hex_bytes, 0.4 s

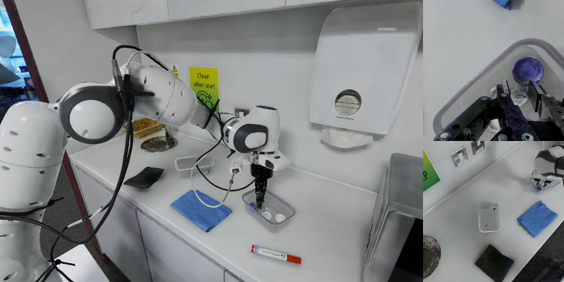R 147 538 625, -3 99 -11, 22 11 97, 30. Camera 574, -2 42 91, 100 4 0

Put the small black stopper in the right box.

8A484851C7EC80B8BEA69
